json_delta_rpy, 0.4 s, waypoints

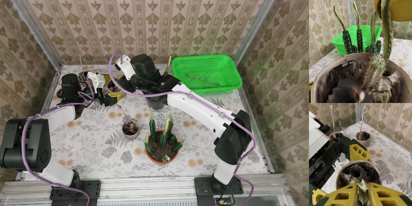R 371 100 295, 55 68 -49, 78 -63 0, 10. L 385 134 223, 37 -93 -10, -93 -37 -1, 83. Camera -91 -12 840, 54 -3 -84, -3 -100 2

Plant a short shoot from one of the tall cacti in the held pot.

{"right": {"position": {"x": 1.0, "y": 0.9, "z": -9.5}, "rotation": {"roll": -0.8, "pitch": 0.4, "yaw": 0.0}, "grip": 0.06}, "left": {"position": {"x": 0.1, "y": -0.2, "z": 0.2}, "rotation": {"roll": 0.0, "pitch": 0.0, "yaw": 0.1}, "grip": 0.78}}
